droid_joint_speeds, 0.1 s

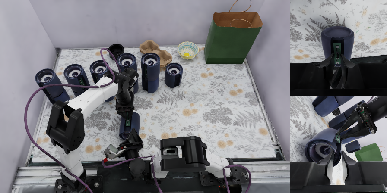R joints 87 127 48 83 70 -62, 192 73 90, 96 29 3, 13 -50 86, 18. L joints -35 108 89 -65 3 -30, 267 85 102, 5 -10 -99, -9 -99 9, 16. Camera -178 11 952, 54 -1 -84, -6 -100 -3

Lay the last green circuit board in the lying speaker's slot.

[0.00, 0.00, 0.00, 0.00, 0.00, 0.00, 1.00, 0.00, 0.00, 0.00, -0.01, 0.01, 0.00, 1.00]
